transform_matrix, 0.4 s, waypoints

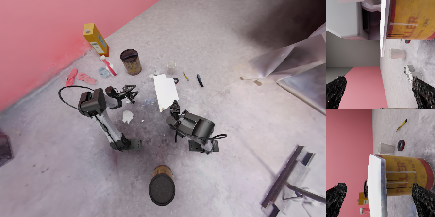R 301 -81 217, 98 -9 -20, -21 -12 -97, 93. L 428 248 227, 49 -87 -6, -5 4 -100, 93. Camera 64 0 907, 29 2 -96, 2 -100 -2
right matrix: -0.064 -0.209 0.976 0.301 -0.988 -0.121 -0.091 -0.081 0.137 -0.970 -0.199 0.217; gripper: 0.093
left matrix: -0.872 -0.051 0.487 0.428 -0.489 0.042 -0.871 0.248 0.024 -0.998 -0.062 0.227; gripper: 0.093

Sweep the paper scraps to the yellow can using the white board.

right matrix: -0.022 -0.200 0.979 0.359 -0.992 -0.118 -0.046 -0.070 0.125 -0.973 -0.196 0.218; gripper: 0.094
left matrix: -0.871 -0.051 0.489 0.429 -0.491 0.046 -0.870 0.248 0.022 -0.998 -0.065 0.227; gripper: 0.094
